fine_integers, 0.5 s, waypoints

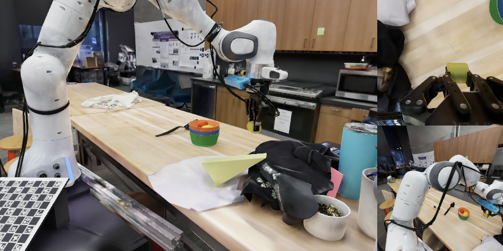R 506 -420 98, -1 1 -100, 58 81 0, 30. Camera -303 -841 344, 72 64 -27, 67 -74 1
50646,-41989,9777,-9571,-29801,-95,3001

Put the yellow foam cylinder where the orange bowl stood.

59921,-12733,9250,-5967,-30686,-274,17
